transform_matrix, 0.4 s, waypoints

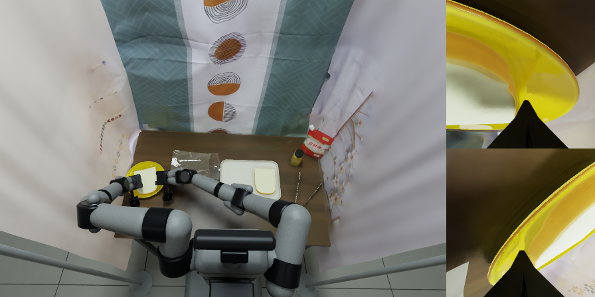R 419 336 28, 32 57 -75, -28 82 50, 0. L 389 465 33, 44 19 -88, -31 95 5, 0. Camera -120 32 1186, 53 -1 -85, 0 -100 1
right matrix: -0.903 -0.284 0.322 0.419 -0.053 0.817 0.574 0.336 -0.426 0.501 -0.753 0.028; gripper: 0.000
left matrix: -0.844 -0.312 0.435 0.389 -0.253 0.949 0.191 0.465 -0.472 0.051 -0.880 0.033; gripper: 0.000

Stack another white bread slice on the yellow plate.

right matrix: -0.901 -0.284 0.327 0.423 -0.056 0.825 0.562 0.324 -0.429 0.488 -0.760 0.072
left matrix: -0.848 -0.311 0.430 0.391 -0.251 0.949 0.192 0.457 -0.467 0.055 -0.882 0.074
